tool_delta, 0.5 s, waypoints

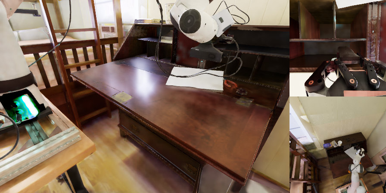R 372 96 735, 68 27 68, -71 0 71, 50. Camera 281, 0 48 88, 100 1 0

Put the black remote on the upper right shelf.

R499486569501494501460
